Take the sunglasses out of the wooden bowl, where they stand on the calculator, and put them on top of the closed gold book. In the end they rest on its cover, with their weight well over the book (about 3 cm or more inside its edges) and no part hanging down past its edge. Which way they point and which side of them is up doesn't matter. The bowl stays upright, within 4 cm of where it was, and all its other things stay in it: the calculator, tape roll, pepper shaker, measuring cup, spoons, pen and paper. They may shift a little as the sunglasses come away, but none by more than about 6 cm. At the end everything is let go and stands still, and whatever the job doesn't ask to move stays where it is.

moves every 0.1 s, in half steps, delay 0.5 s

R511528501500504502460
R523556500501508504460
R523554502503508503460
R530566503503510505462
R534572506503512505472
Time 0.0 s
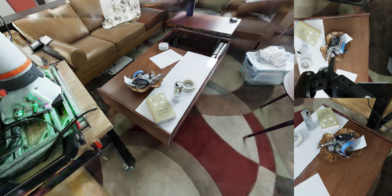C551 R433495412495600497425498566087e359431323

R539582507506514507482
R531566507506512507492
R531570507504512507500
R531572509506512507500
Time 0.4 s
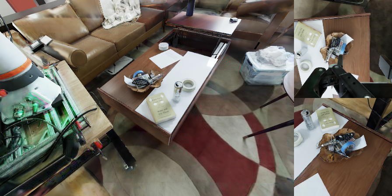C551 R435501412494600497426498567059e360431323

R535582510506514507500
R529566507506512507500
R531570507504512507500
R533574508506512507500
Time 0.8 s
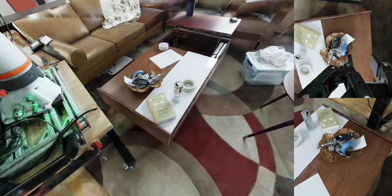C551 R439512412492600498429495570036e363430326

R537584509506514507500
R531568507506510507500
R531570507504510507500
R533574508506510507500
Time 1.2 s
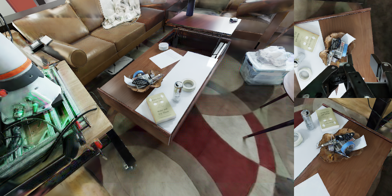C551 R443522412489599500433493574036e367429330

R537584509506512509500
R533568506506508507500
R534572506506508507500
R535576508506508507500
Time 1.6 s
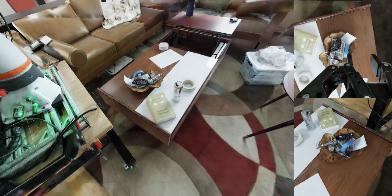C551 R447532412487599502437490577036e372428334

R537586507506510507500
R531570507506508507500
R533574506506508507500
R537576507506508507500
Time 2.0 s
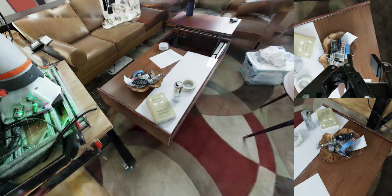C551 R451544413484599504442487580036e379428340

R541584508506510507500
R537568509505508505500
R540572510505508505500
R541576514505508505500
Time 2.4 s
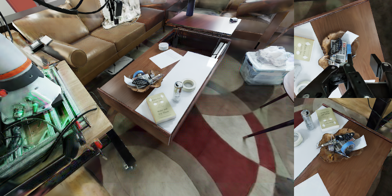C551 R455555413481598506446484583036e387429346

R545586515506510507500
R540570512505506505500
R542576512505506505500
R543580514506508507500
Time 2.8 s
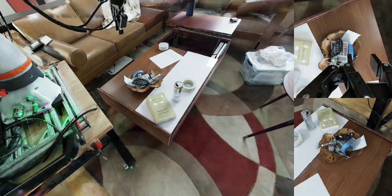C551 R458566413479597508451482585036e394431352

R545588515506510507500
R541572514505508505500
R541578516505508505500
R540582519505508505500
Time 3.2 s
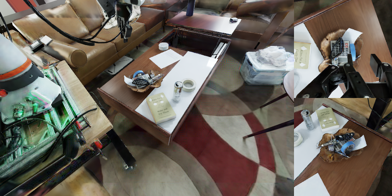C551 R461577413477597511455480587036e403434358

R540592521508510506500
R536574518505508505500
R536580518505508505500
R536584522507508504500
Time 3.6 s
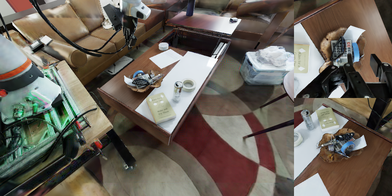C551 R465588414474596513460477589036e411440364

R537594524507510504500
R532576521507508504500
R530582521507508504500
R531586523507510504500
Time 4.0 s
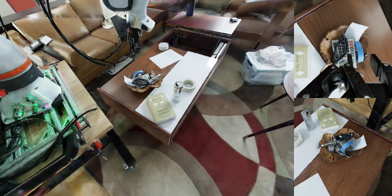C551 R468599414472595515465476591036e420446368

R531596525509512504500
R528578522507508504500
R524580523507506502500
R524574523506504500500
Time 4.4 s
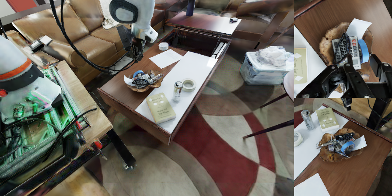C551 R470610415470594517470474592036e427454372

R521570526508504500500
R519564524506504500500
R516556521506504500500
R516546521506502499500
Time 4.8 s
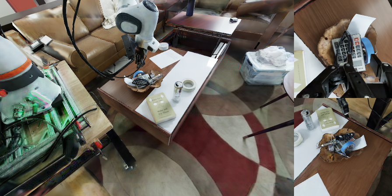C551 R472622416469593519475472593036e434463374

R513538519506502499500
R513530517506502499500
R513528517506502499500
R512526515506502499500
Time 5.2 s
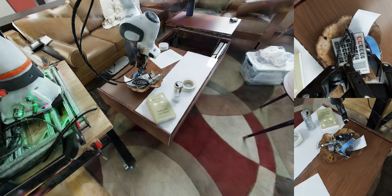C551 R472631418468592520477472593036e439471376

R512526515506500499500
R512522514506500499500
R514518513505500497500
R513512511505502497500
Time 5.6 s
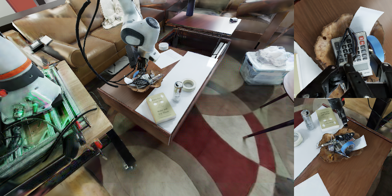C551 R472636419468592520478471593036e440475377

R513508511505502497500
R513506511506502499500
R513504511506500499500
R510504508
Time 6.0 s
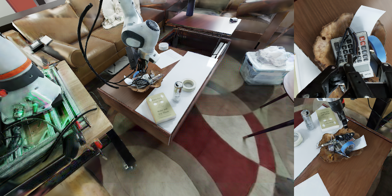C551 R472638419467592521478471593036e441478378

R507504504
R503504503
hold
hold
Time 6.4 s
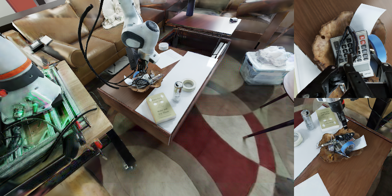C551 R472639420468592521478471593036e442478378

hold
hold
hold
hold
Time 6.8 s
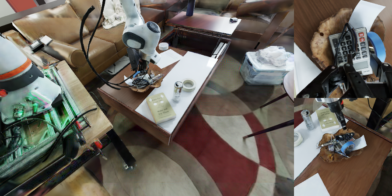C551 R473640421468592523478469592036e442479377

R494520501
R486540503
R478566510498496499500
R475586515
R475588517
R480582518
R487564516
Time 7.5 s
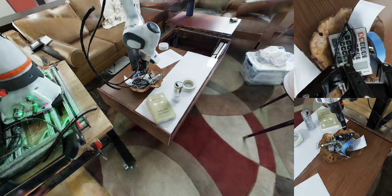C551 R473641421468592523477469592036e443481378

R493548514
R499532513
R501522510
R502514508
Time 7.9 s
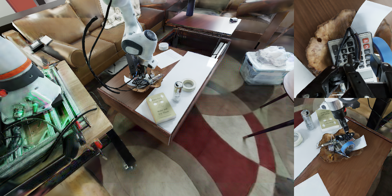C551 R469651422468592522476470592036e444488379

R500508506
R499506504
R499504504
R501504504
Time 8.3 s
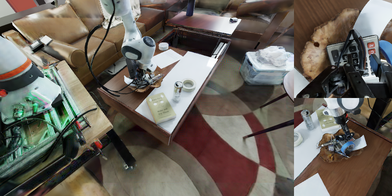C551 R467658424468592522476470592036e445495381

R501502504
R500502502500498498464
R500502500500498498464
R501502496500498498467
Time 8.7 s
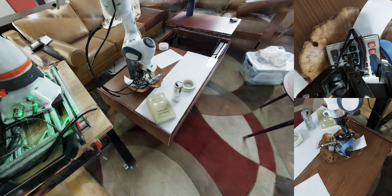C551 R467659424468592522476469592036e446496381

R501500496498498500477
R501500496498500500487
R501498496498500500491
R501488498500500500492
R501480498500500502492
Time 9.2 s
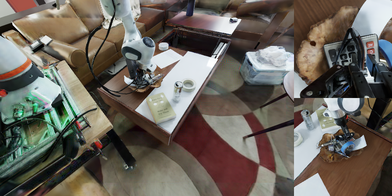C551 R467659425469592522476469592018e445496382

R505456495
R509432494
R510406489
R504388484
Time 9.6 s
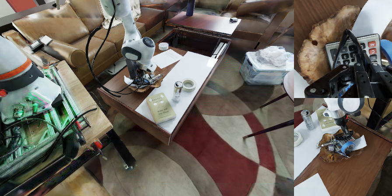C551 R467660425469593522475470592009e445496382

R494406483
R483430482
R477456481497502505492
R475472482497502505492
R478480485497502505492
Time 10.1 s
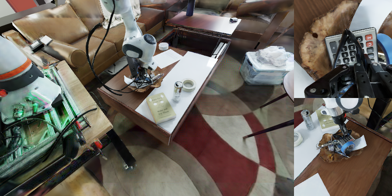C551 R470656425471593522474470592009e445494382

R482480488497502505492
R487480491
R492482494
R495488497
